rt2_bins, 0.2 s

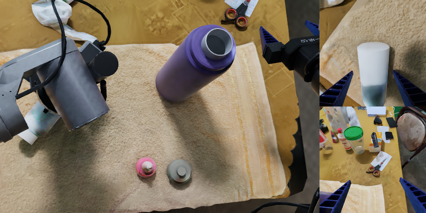R 439 -210 196, 81 15 -57, 17 -98 -1, 103. L 322 242 39, 16 7 -98, -60 -78 -15, 86. Camera 152 206 862, 18 -21 -96, -4 -98 21

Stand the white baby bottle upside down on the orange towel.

0 128 128 128 128 128 128 0 129 129 123 128 128 128 54
